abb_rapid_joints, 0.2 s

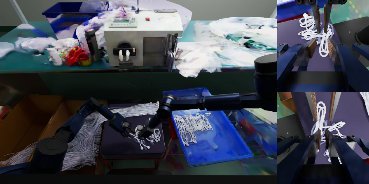R joints -26 86 -57 80 39 -11, 388 -5 -146, 9 33 -94, 97 -25 0, 10. L joints 35 133 50 27 -75 -52, 401 41 -148, -16 -60 -78, -97 26 0, 28. Torso joints 60. Base. Camera 21 1 651, 69 0 -73, 0 -100 0
T_ROB_R: MoveAbsJ [-25.6,85.8,-57.2,80.0,38.9,-10.6], vmax, fine, tool0;
T_ROB_R: g_MoveTo 10.1;
T_ROB_L: MoveAbsJ [35.1,133.0,50.4,27.0,-75.3,-52.2], vmax, fine, tool0;
T_ROB_L: g_MoveTo 28.0;
Set_torso [60.0];
Set_base [0.0,0.0,0.0];

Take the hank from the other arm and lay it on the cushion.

T_ROB_R: MoveAbsJ [-25.6,85.8,-57.2,79.9,38.9,-10.4], vmax, fine, tool0;
T_ROB_R: g_MoveTo 0.0;
T_ROB_L: MoveAbsJ [35.1,132.9,50.4,27.1,-75.4,-52.3], vmax, fine, tool0;
T_ROB_L: g_MoveTo 0.0;
